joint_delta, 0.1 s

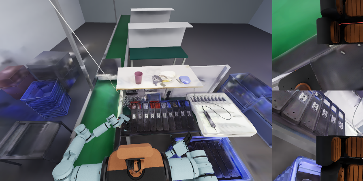R joints 88 -93 33 69 -98 -131 -39, 276 -418 156, 78 -1 -62, -1 100 -2, 145, tips -79 -43 124, -126 -204 92, -101 -217 86, -14 -82 62, 5 -92 53. L joints -152 -89 -25 69 -24 -65 154, 446 101 91, -54 39 -75, 83 7 -56, 139, tips -80 50 120, -116 206 91, -89 216 89, -12 83 62, 8 92 53. Camera -84 0 1219, 68 -4 -73, -6 -100 0

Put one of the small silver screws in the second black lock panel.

Rm500500500 L504501502499503506499501t500499500i500500500m500500500r500500500l500500500
